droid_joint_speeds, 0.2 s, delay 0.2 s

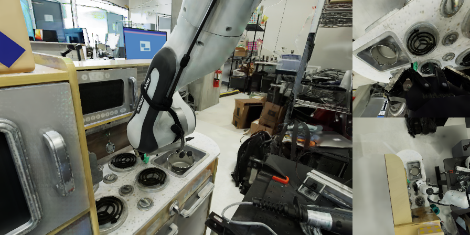R joints 24 64 -21 -97 28 175 9, 711 -7 86, 34 -18 -92, 34 94 -5, 56. Camera 248 398 484, 60 -72 -36, -75 -66 5

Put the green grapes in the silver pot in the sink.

[0.03, 0.14, -0.11, 0.16, 0.05, -0.03, 0.18, 0.36]
